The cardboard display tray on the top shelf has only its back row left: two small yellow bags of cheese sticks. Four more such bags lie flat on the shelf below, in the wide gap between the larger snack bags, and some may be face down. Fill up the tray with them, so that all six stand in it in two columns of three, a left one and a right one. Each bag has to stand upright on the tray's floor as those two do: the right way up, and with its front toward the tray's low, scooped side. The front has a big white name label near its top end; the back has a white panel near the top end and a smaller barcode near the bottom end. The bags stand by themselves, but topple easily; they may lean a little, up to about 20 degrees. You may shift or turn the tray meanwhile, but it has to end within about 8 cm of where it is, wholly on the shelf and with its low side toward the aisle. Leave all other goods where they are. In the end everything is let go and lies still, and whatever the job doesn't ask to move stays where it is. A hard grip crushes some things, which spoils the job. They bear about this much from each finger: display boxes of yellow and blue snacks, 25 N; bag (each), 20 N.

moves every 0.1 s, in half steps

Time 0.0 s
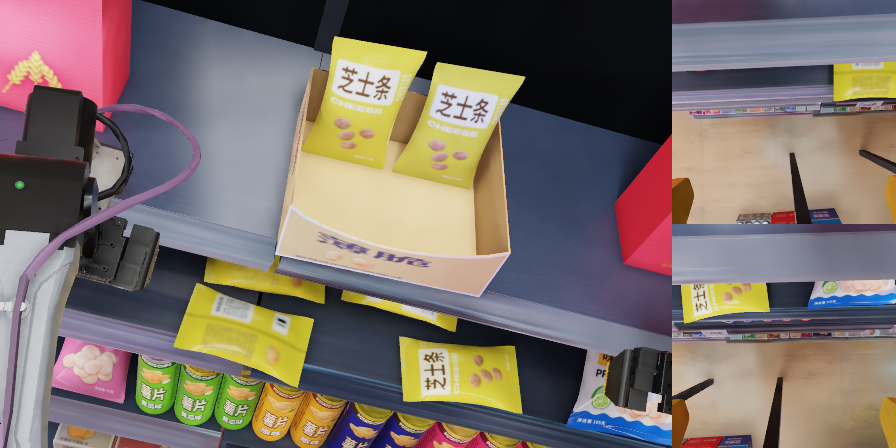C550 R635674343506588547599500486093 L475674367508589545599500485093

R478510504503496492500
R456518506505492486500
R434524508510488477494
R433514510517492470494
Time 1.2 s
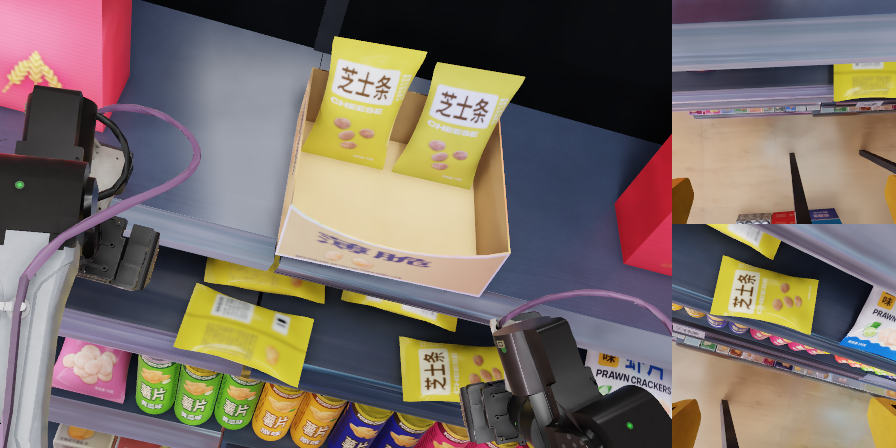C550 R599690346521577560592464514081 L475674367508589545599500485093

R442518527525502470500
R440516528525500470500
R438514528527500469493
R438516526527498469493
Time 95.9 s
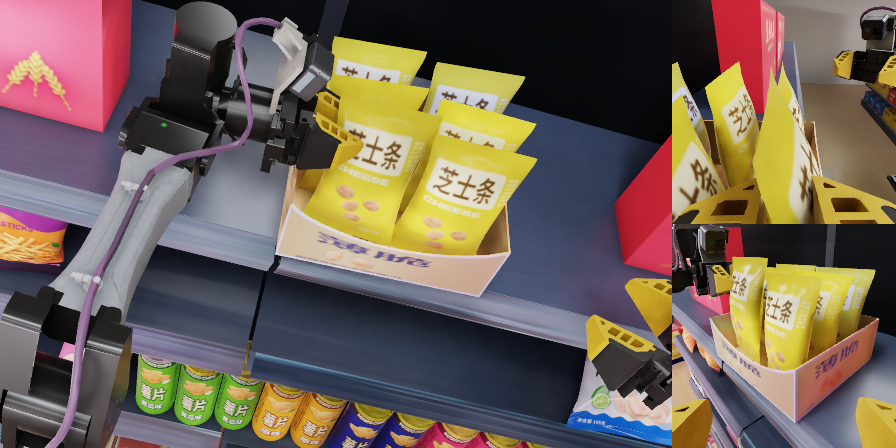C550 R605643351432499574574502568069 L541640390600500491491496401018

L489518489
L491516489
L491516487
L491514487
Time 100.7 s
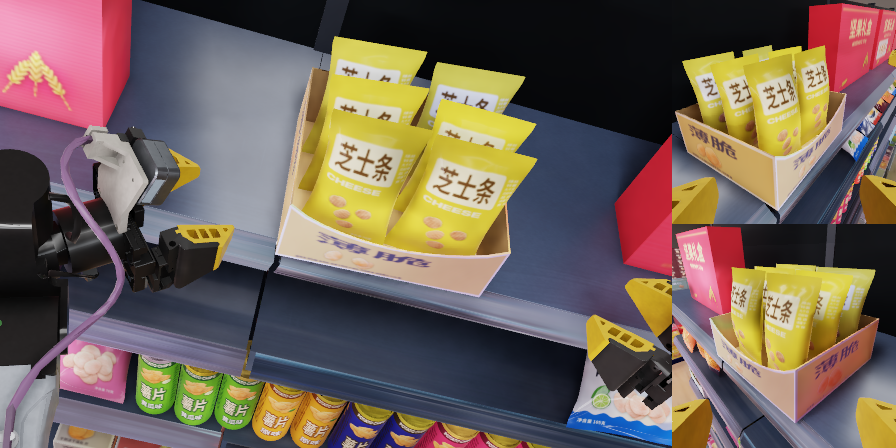C550 R605643351432499574574502568069 L505641363586499550550500414068

L493514515494492501500
L493514513494492501500
L495512511496494500500
L497508508
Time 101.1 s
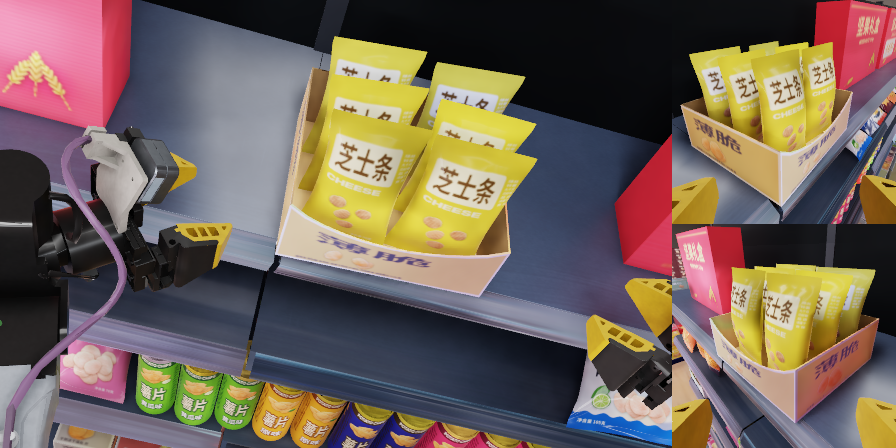C550 R605643351432499574574502568069 L504642364585500553553499415068

L499504506
hold
hold
hold
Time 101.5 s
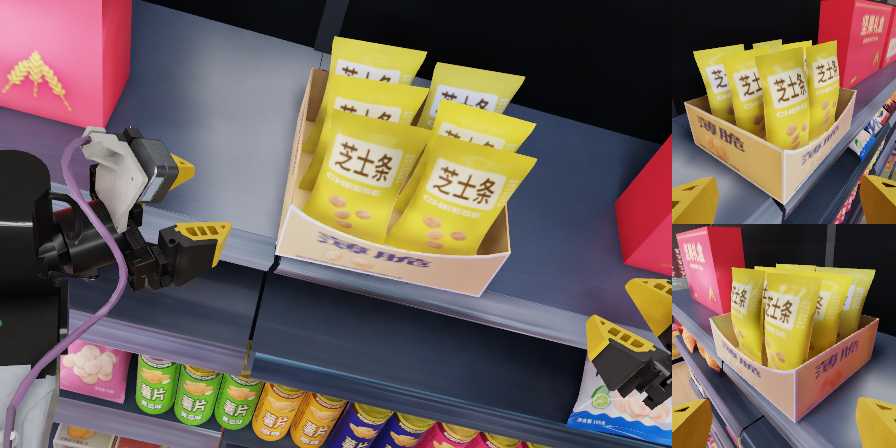C550 R605643351432499574574502568069 L504642364584501554554499416068

hold
hold
hold
hold
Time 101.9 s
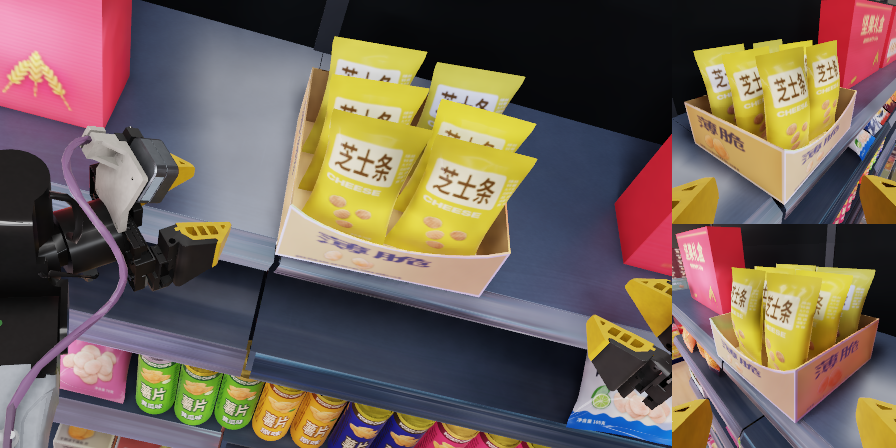C550 R605643351432499574574502568069 L504642364584501554554498416068

hold
hold
hold
hold
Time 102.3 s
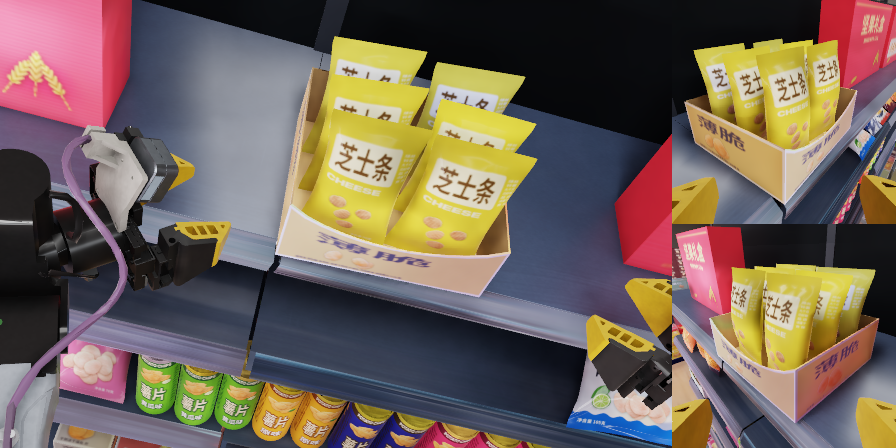C550 R605643351432499574574502568069 L504642365584501554554498416068

hold
hold
hold
hold
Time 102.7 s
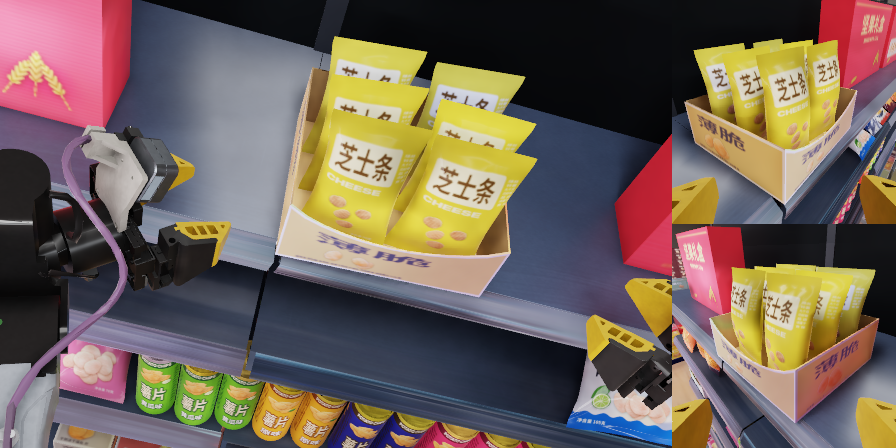C550 R605643351432499574574502568069 L504642365584501554554498416068

done
